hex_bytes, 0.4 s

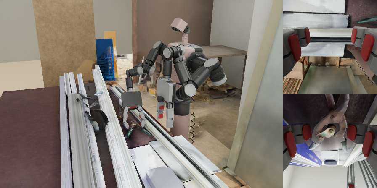R -44 845 1618, 14 79 -60, 98 -1 21, 74. L 139 684 1385, -1 100 0, -36 0 93, 106. Camera 866, 0 34 94, 100 0 0

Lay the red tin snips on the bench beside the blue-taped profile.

7FC8077F98037FD805116800800800800800800000
